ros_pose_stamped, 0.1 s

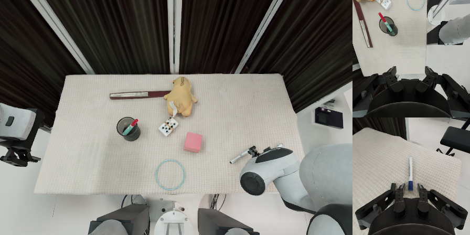R 345 -370 30, 35 -49 -80, -82 -57 -1, 38. L 305 418 303, -4 0 -100, -100 -1 4, 85. Camera 207 16 848, 36 1 -93, 6 -100 2
right_pose: {position: {x: 0.3451, y: -0.3705, z: 0.0297}, orientation: {x: 0.840, y: -0.441, z: 0.282, w: 0.142}}
right_gripper: {position: 0.0376}
left_pose: {position: {x: 0.3049, y: 0.4181, z: 0.3027}, orientation: {x: 0.709, y: -0.705, z: -0.014, w: 0.017}}
left_gripper: {position: 0.0849}

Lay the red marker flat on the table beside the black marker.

right_pose: {position: {x: 0.3437, y: -0.3554, z: 0.0696}, orientation: {x: 0.840, y: -0.443, z: 0.278, w: 0.146}}
right_gripper: {position: 0.0380}
left_pose: {position: {x: 0.3049, y: 0.4180, z: 0.3027}, orientation: {x: 0.709, y: -0.705, z: -0.014, w: 0.017}}
